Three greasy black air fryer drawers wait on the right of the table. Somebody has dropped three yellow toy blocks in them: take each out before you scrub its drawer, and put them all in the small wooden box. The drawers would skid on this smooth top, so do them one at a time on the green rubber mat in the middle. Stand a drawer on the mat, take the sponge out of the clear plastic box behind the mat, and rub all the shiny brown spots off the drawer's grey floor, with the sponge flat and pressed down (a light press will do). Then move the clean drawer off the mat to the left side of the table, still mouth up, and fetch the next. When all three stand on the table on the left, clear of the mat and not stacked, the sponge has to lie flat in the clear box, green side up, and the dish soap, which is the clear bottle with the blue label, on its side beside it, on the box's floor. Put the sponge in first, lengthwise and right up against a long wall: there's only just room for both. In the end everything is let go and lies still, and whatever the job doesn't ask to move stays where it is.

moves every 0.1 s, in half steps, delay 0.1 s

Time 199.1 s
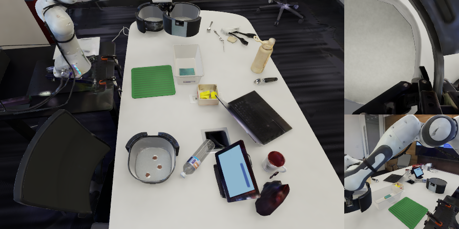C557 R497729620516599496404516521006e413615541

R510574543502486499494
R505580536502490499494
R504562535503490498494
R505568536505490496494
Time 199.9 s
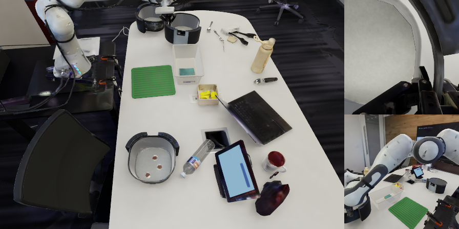C557 R497750621514599495403514518006e417631545

R505562536504492495494
R506546534505492494494
R506540534505492494494
R507532532505492494494
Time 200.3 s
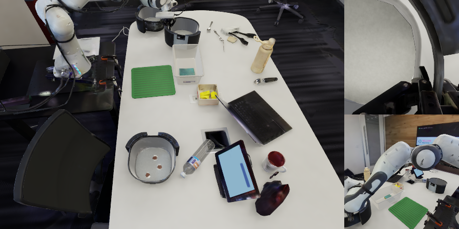C557 R497759621513599495403514518006e418638546

R506528531504492495494
R506518531504492495494
R505516529504492495494
R504516528504492495494
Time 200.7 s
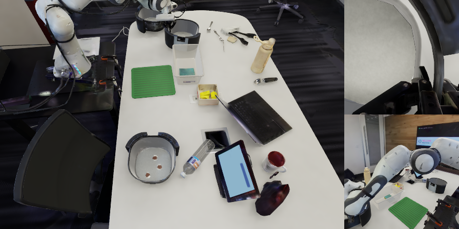C557 R497763621514599496403514518006e419641546

R504518528504492495494
R502520526504492495494
R502520529504492495494
R502520529504492495494
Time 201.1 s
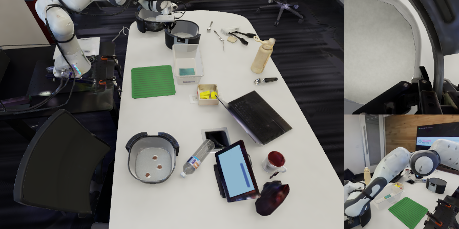C557 R498765622514599496403514518006e419643547

R501516527504492495494
R500514526502492496494
R498512524502492496494
R498512524502494496494
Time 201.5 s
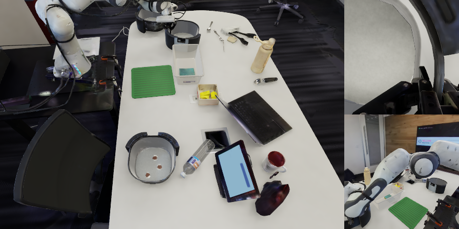C557 R498766622514599496403515518006e418645547

R497510522502494496494
R497510522503494498494
R496508521503494498494
R497506515502494499494
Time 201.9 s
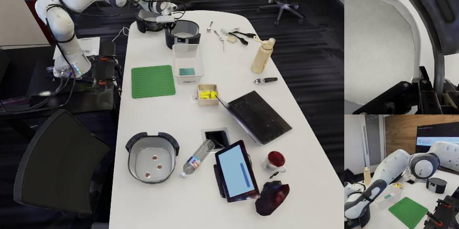C557 R498767624516599496403516517006e418646548

R499504508
R500502503
hold
hold
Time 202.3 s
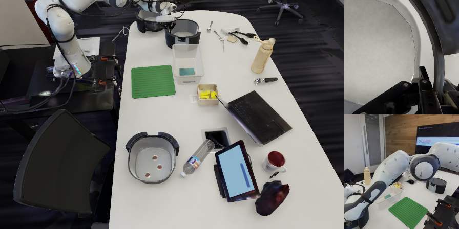C557 R498767625516599497402517514006e417647548

hold
hold
hold
hold
hold
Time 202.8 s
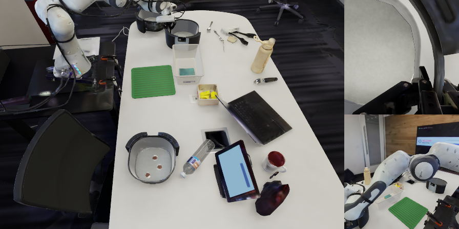C557 R498767625516599497402517515006e417648548

hold
hold
R497502500501502502530
R497502500501502502530
R496504498501500502529
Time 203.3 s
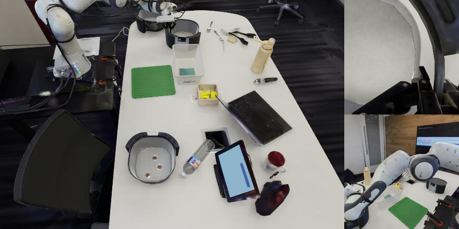C557 R499766625517599497403517515011e417648548

R490508497500500503520
R488510497500500503510
R488510497
R488510497
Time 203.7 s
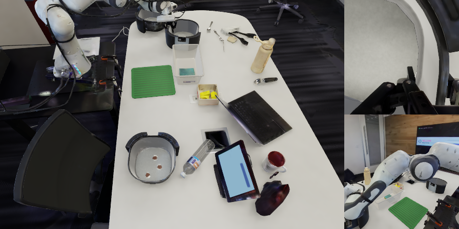C557 R499766625517599498403517515036e417648548

R490508497
R492504499
R496502501
hold
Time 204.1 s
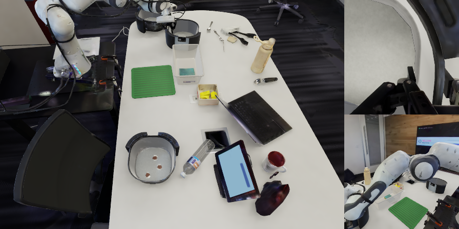C557 R498767625516599497402516515035e417648548

hold
hold
R496472501
R493446500
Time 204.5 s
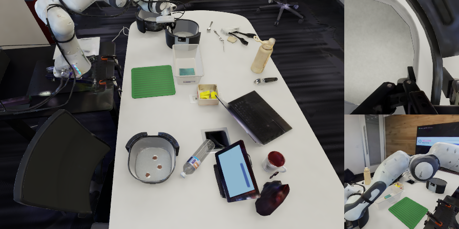C557 R498767625516599498402516515035e417647548

R484400499
R479364496
R477356487498504501500
R475364474497506502500
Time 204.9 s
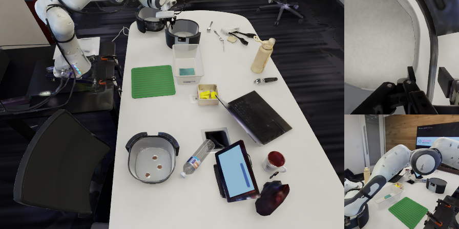C557 R498756628517598500403517514035e417639548

R470402438495516504500
R466436407496524505500
R465462393498528504500
R469476385501532502500
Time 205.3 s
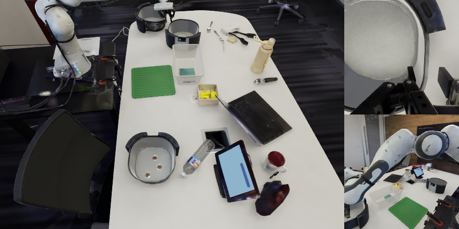C557 R496742623517599499403517519035e415623544

R470482382503534500500
R468484380503536500500
R472484405502528499500
R472482408502530499500
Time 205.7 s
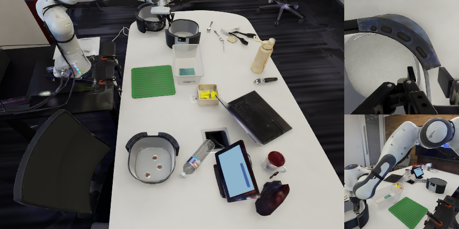C557 R493742609516599499407515532035e415613539

R474480407503530498500
R473482400504534499500
R478482416503528498500
R478482413503528498500
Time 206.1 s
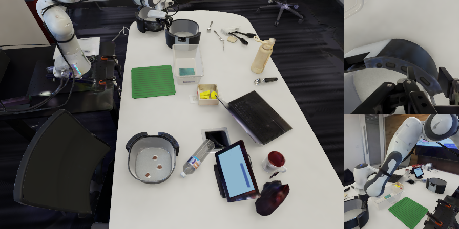C557 R490741597516599499412515544035e413606535

R479482410503530498500
R475482403504534499500
R480482419504528499500
R481480416504528499500
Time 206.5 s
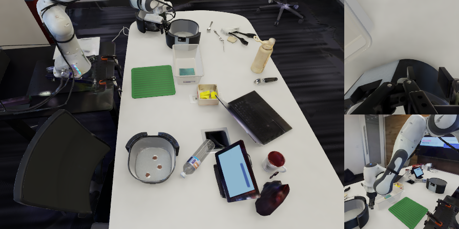C557 R488741584516599498418514556035e411600530

R480480415504530499500
R478482406504532499500
R481482423503526498500
R482482421503528498500
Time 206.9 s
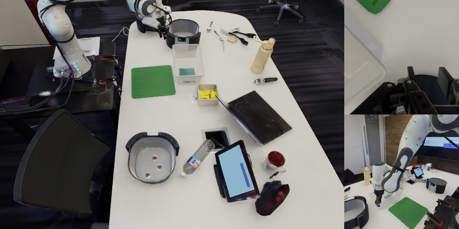C557 R486741572515599499426513566035e410595526

R480482419505530496500
R480482412506534498500
R484484427504528499500
R484482424504528499500
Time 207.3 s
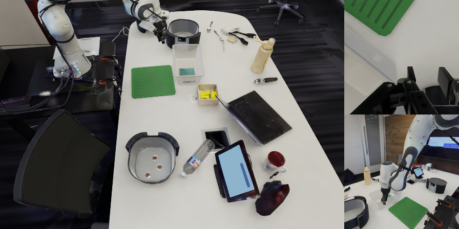C557 R483741560516599498435512575035e408592523

R485482421504528499500
R483482412506532498500
R485484428504526499500
R485482425503528498500
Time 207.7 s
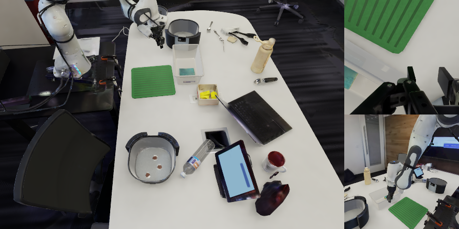C557 R481741548516599498445510583035e407589518

R486482423506530498500
R484482414506532498500
R486484430506526498500
R488484426504526499500
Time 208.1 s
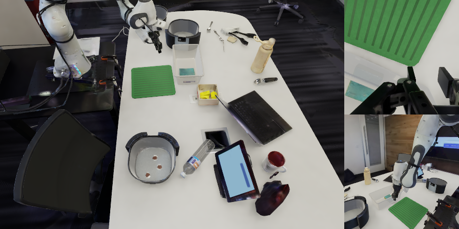C557 R479741536516599499456508589035e407587514

R487484424506528498500
R485484415506532498500
R489484433503526498500
R488482429503528498500
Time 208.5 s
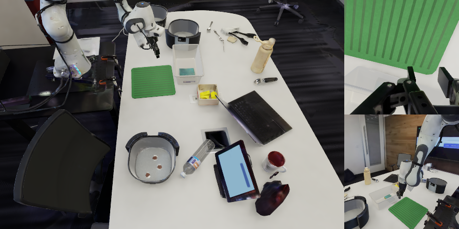C557 R476741523516599499469506595035e406585508

R489482427506530498500
R488484419506532498500
R490484432506526498500
R490484432506526498500
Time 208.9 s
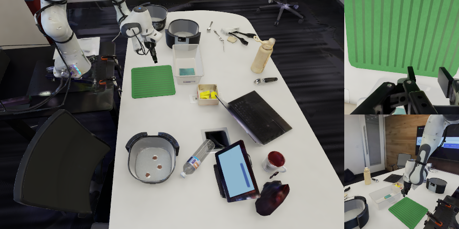C557 R474740512516599498480505598035e406583504

R489484433506528498500
R489484423507530500500
R491486439506524498500
R493486435506524498500
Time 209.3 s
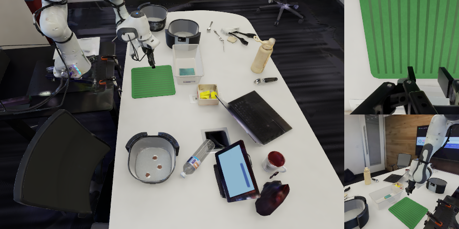C557 R471740500516599498494503600035e405582498

R492486431506524498500
R490486422506528498500
R494486436506522498500
R493484432506522498505
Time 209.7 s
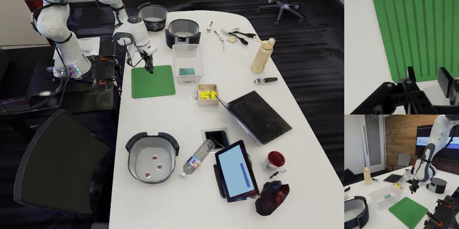C557 R469740487516599498509500600035e405581491

R493484429506522498505
R492486418506526498500
R496486432503520498500
R496486430503520498500
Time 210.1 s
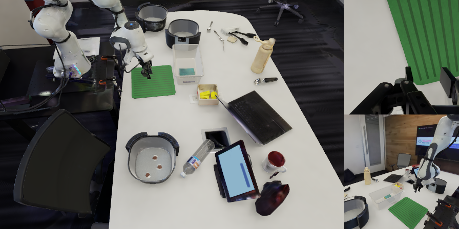C557 R467740478516599499520498598041e404581484

R496486430504522499500
R493486419506526498500
R496488432504520499500
R495488428504520499500
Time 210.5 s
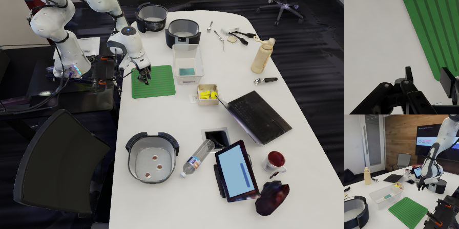C557 R464740465516599499534496594041e402581477

R495488425504522499500
R496488417507526500500
R500488432504520499500
R504490426506520501500
